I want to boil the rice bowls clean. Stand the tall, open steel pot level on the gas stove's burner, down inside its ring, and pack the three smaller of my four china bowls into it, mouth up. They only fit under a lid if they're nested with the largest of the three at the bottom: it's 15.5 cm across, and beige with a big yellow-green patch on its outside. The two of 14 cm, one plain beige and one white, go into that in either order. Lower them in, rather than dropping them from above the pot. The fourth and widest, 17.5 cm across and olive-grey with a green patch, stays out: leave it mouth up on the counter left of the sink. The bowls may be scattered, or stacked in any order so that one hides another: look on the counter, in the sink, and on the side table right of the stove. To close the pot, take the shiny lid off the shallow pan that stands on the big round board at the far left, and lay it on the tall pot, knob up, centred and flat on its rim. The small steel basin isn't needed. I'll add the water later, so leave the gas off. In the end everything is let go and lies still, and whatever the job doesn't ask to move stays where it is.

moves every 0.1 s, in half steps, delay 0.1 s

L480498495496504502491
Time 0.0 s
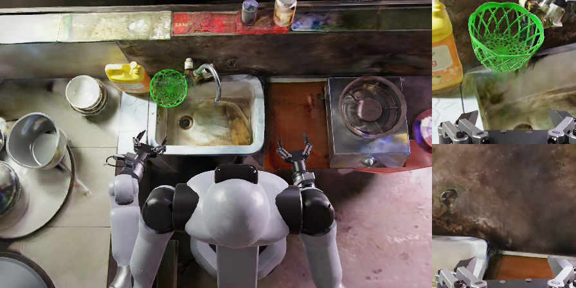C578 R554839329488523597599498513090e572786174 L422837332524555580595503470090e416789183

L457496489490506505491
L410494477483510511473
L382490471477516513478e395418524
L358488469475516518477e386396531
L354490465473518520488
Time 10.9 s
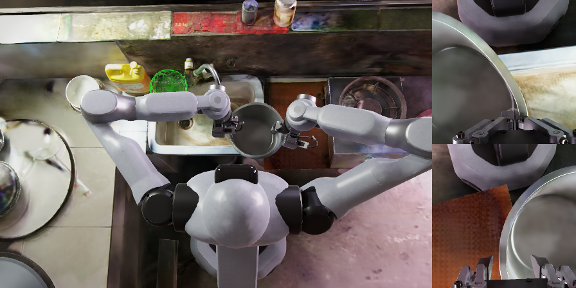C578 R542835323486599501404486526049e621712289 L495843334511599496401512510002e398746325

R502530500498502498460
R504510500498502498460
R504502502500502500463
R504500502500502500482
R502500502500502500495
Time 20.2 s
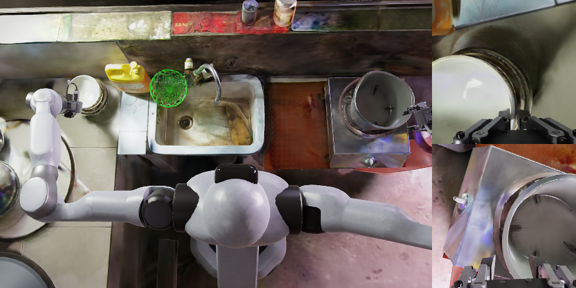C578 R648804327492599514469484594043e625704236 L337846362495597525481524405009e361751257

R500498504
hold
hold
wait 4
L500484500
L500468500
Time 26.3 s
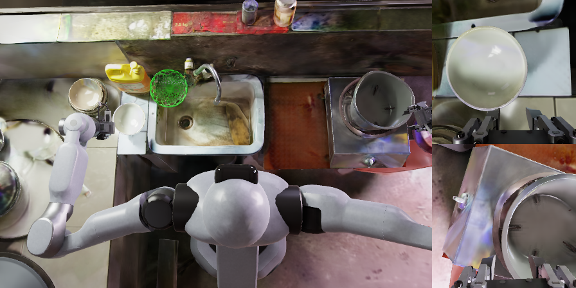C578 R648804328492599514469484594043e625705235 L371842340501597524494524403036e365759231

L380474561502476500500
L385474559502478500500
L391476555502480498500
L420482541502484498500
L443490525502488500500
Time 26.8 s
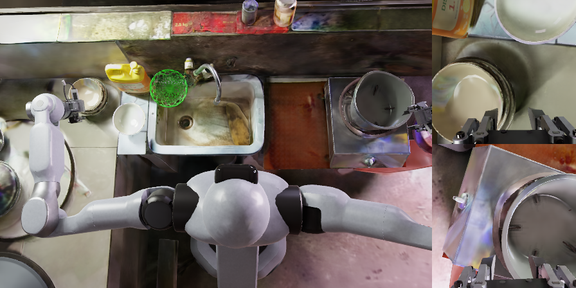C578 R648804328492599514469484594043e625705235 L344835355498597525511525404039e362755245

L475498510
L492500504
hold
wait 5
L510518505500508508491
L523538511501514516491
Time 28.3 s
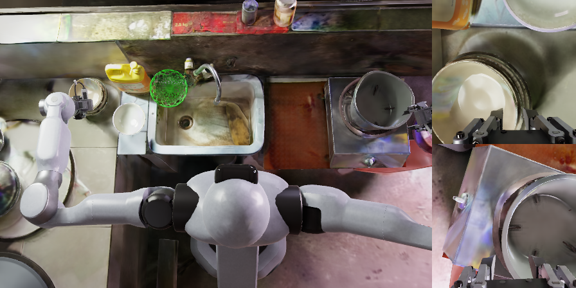C578 R648804328492599514469484594043e625705235 L343848362490595528504529404026e361752253

L496512496
hold
hold
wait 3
L500500498500500500474
L500500498500500500474
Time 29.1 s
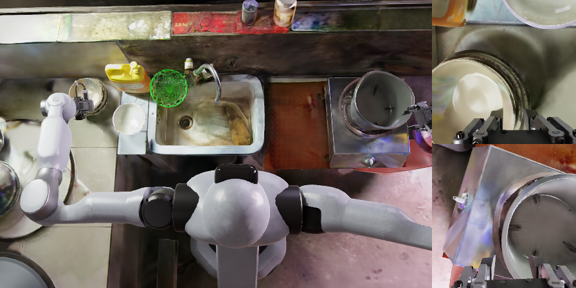C578 R648804328492599514469484594043e625705235 L342851362490596527504528404021e361751255

L500500500500500500484
L500498502500500500491
L500498502500500500492
L500498502500500500492
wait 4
L500498502500500500514
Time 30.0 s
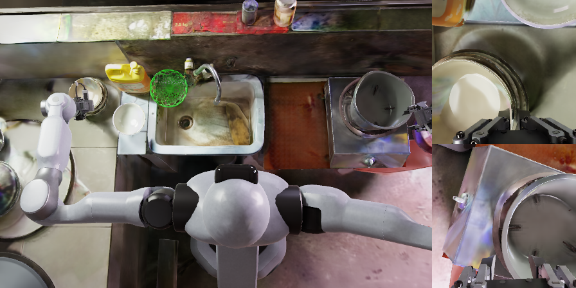C578 R648804328492599514469484594043e625705235 L342851361490596527504527404009e361751255

L500498502500500500505
hold
L500504496
L500504496
hold
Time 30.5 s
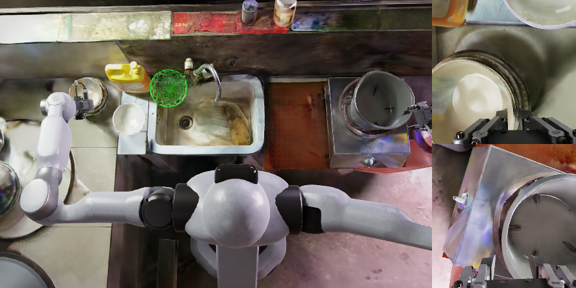C578 R648804328492599514469484594043e625705235 L342850362490596527504528404014e361751255

hold
L500498498
L500494498
L500494498500500500486
L500496502502500502486
L500498500500500502493
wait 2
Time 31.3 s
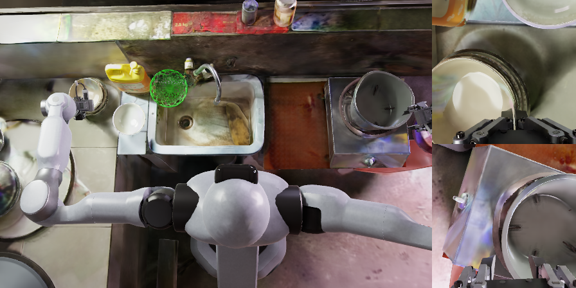C578 R648804328492599514469484594043e625705235 L342850361489596527504528404003e361751254

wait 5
L500482502
L500466502
L500438504
L500418504
L500424508
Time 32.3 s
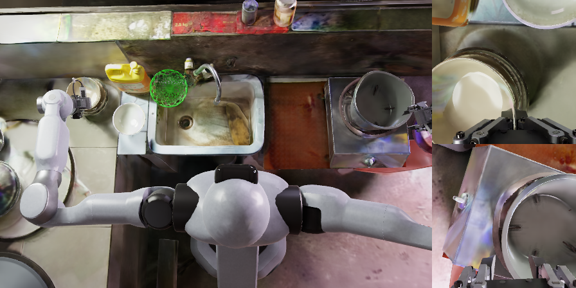C578 R648804328492599514469484594043e625705235 L342842360489596525504526403003e361752253

L500442508
L498472504
L498490504
hold
hold
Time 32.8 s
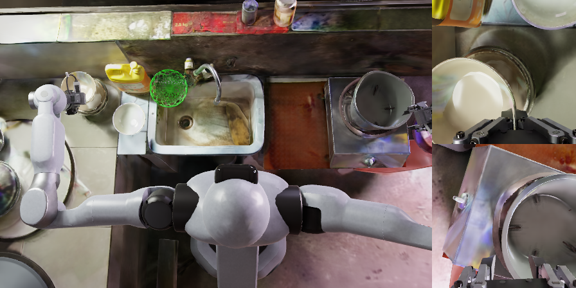C578 R648804328492599514469484594043e625705235 L342832361489596527504527404003e361753250

L503498478500498498498
L505498458500496496498
L513496417500494494498
L519494391498492494498
L522494374498490492498
L526490374500490492498
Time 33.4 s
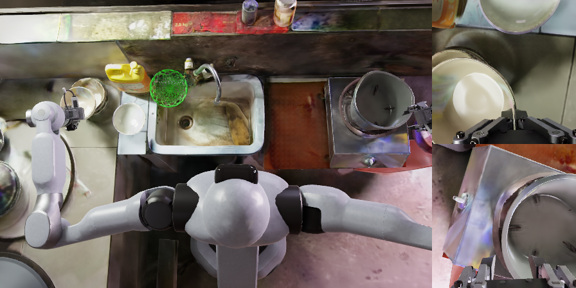C578 R648804328492599514469484594043e625705235 L345832342492597524510524404003e364759234

L523506388500490492498
L520524407500492494498e535486414
L516564427498494494498e526466434
L510596433496494496498
L511606447496496496498
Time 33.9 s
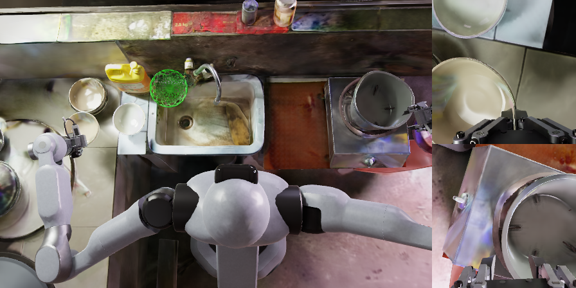C578 R648804328492599514469484594043e625705235 L349840319495597523519524405003e372762213

L512596459496496496498
L507570480
L501552488
L498532498
L500520500
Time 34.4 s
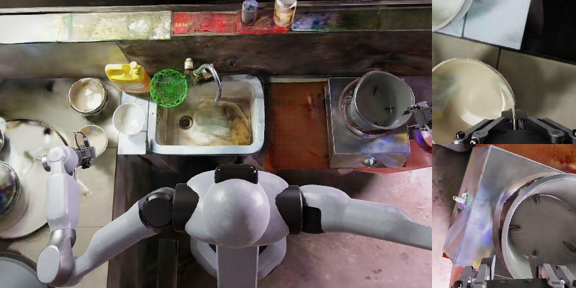C578 R648804328492599514469484594043e625705235 L350858312497598521522521405003e374762210

L500508500
hold
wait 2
L500502500500500500530
L500502500500500500530
L500502498500500500524
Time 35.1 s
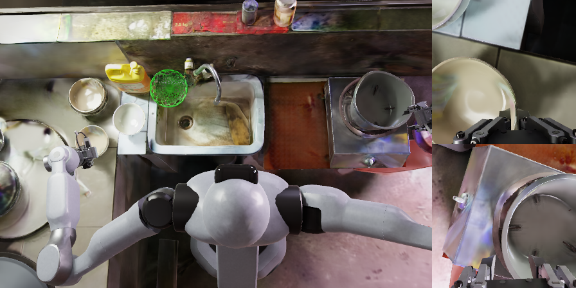C578 R648804328492599514469484594043e625705235 L350860312497598521522522405017e374762211

L500502498500500500507
hold
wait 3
L502480494
L501462490
L504436492
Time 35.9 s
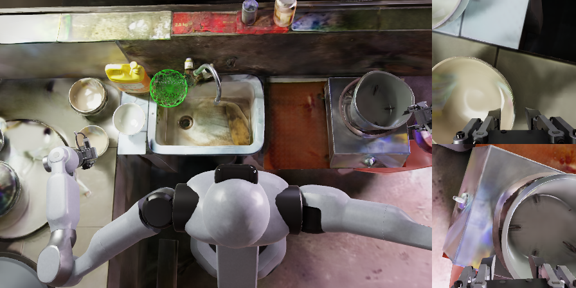C578 R648804328492599514469484594043e625705235 L350858311497598521522521405032e374762210

L506422492
L497436524500502502500
L491460551498502502500
L482476591494504502508e446468597
L473482614492502502508e440460628
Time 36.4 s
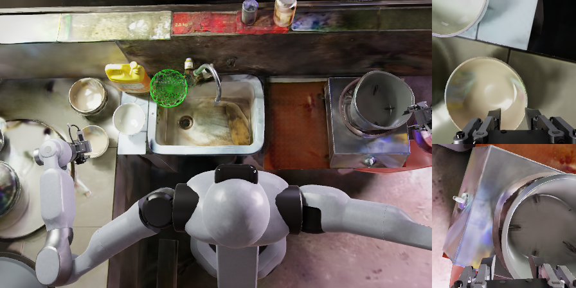C578 R648804328492599514469484594043e625705235 L350844317496598519521520404033e372760215

L470484628490504505506
L465486624490502505500
L467486620490502503500
L469488614490500503500
L475490584494500504500
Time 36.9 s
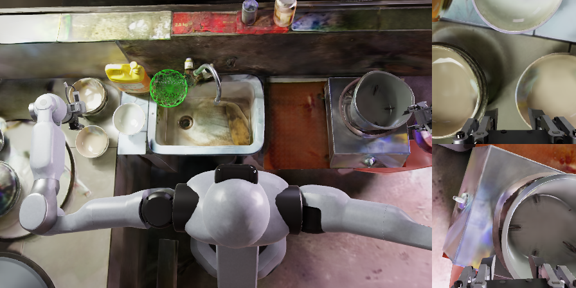C578 R648804328492599514469484594043e625705235 L343841348494599512517512402039e361752248

L481494553
L489502519
L498502506
hold
hold
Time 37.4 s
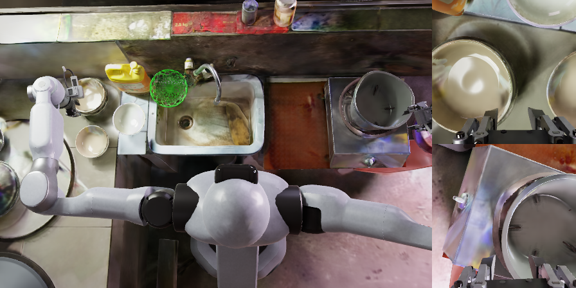C578 R648804328492599514469484594043e625705235 L340839357492599510517511402039e361749262

hold
L510520505500508498490
L517540511502514498490
L513560509502510500489
L508568506500506500494
L502562502
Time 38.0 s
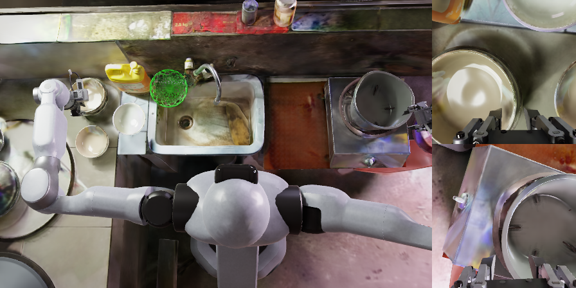C578 R648804328492599514469484594043e625705235 L342848360494599513511513401028e362749263

L496552502
L496528500
L500510498
hold
hold
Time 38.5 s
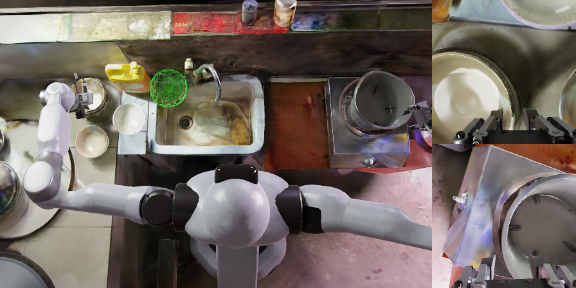C578 R648804328492599514469484594043e625705235 L342856360494599512510512401026e362749267

L500500502500500500474
L500500502500500500474
L500498502500500500484
hold
hold
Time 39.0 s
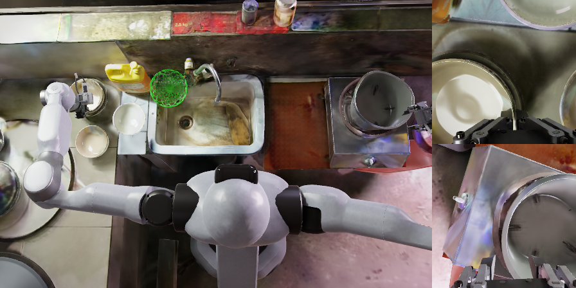C578 R648804328492599514469484594043e625705235 L342856360494599511510512401004e362749267

hold
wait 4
L500484502
L500468502
L502438504
L502418506
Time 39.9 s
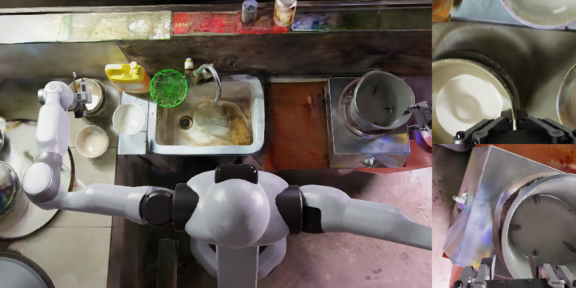C578 R648804328492599514469484594043e625705235 L342852359494599510510511401004e362749266

L503424510
L505442510
L504472504
L502490504
hold
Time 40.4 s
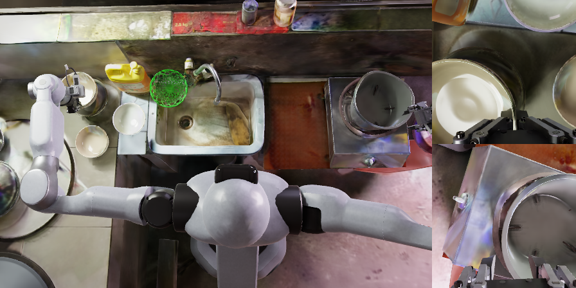C578 R648804328492599514469484594043e625705235 L342839360494599511510512401004e362749262

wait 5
R478504501500494500500 L517496485500508500497
R456506503500488500500 L532492470500514500497
R412510507500476498495 L563490442500526498497
R382514509500466498495 L587490423500534498497
R360518508498460500494 L609494417498544498497
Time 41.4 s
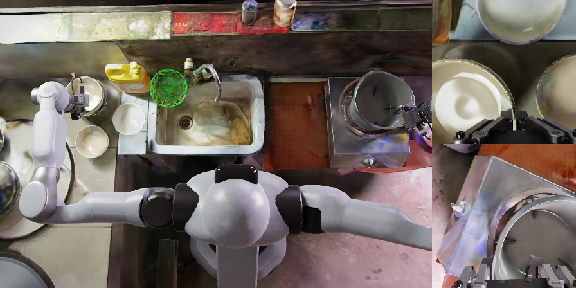C578 R636806328491599513458485590041e625705235 L350837351495599512497512401004e361751253

R356520509498460500500 L622496424498550498497
R354522509498460498500e520524529 L628496430498550498497
R356522507498460498500e523526543 L626498428498548498497
R356522507498458500500 L628498430498550500497
R358522505498458498500 L628500428498550500497
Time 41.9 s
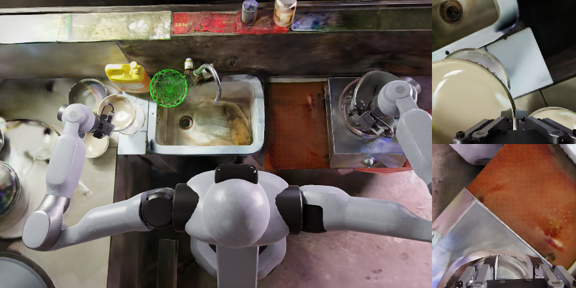C578 R602810331489599508431486571037e628708242 L379836332501599511457510410004e363755235

R358522505498460498500 L630500432496548500497e506482474
R358520505498458498500 L630500436496548500497e501476490
R358522505498458496500 L636498456496550500497
R360522503498460496500 L643500473496548500497
R366522500496460498500 L644500491498546500497
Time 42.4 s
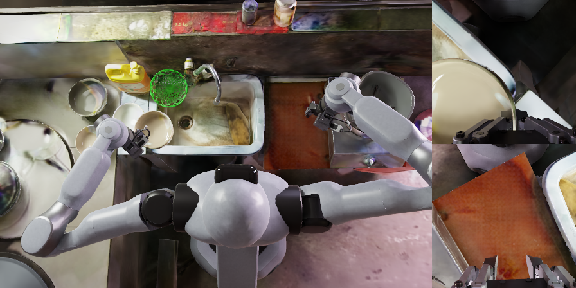C578 R566815334489599504410489543037e624703266 L411836319505600507423508436004e364753235

R372522502498462498500 L642502497496546500497
R406516504500472498500 L640502503496546500497
R436510502500482498500 L641502505496544502497
R470506502500492500500 L641502505496544502497
R488502501e499506512 L639502508496544502497
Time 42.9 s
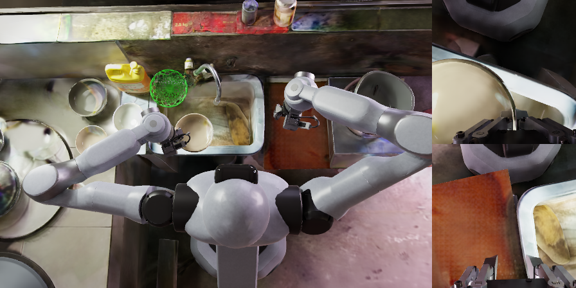C578 R543819335490600500403490520037e609695288 L447835320506600503405506471004e365748274

L636502522498540502497
L632502536498538502497
L631502546498538500497e623450647
L629500552498538500497e632442624
L614500555500534504497
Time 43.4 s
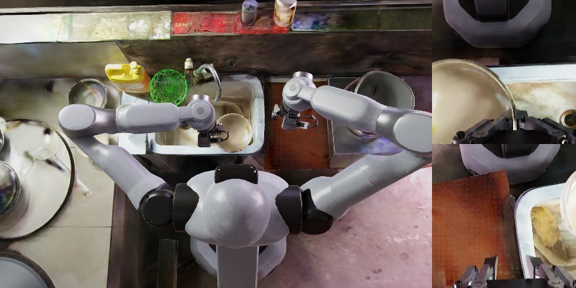C578 R542819335490599500402490519037e609695289 L482835327506600499400506507004e388742316

L613502551500530504497
L587500539500522502497e597472552
L560500526500514500497e570468530
L521502517500506502497
L504504506
